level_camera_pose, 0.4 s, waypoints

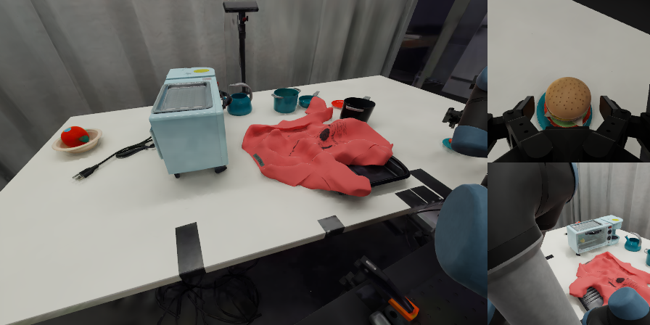R 695 323 542, 60 67 43, 68 -15 -71, 79. Camera 407, -2 63 78, 100 4 0
R674581385560567543568485429079

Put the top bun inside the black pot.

R677584388560567543568485428037
